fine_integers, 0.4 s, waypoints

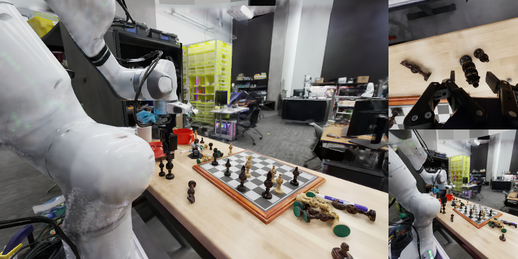R 283 212 106, 0 0 -100, 22 98 0, 58. Camera -33 -309 361, 64 73 -25, 75 -66 -1
28346,21186,10594,3483,31206,-15,5764

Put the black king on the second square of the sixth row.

28684,21593,9139,3409,31233,16,5783
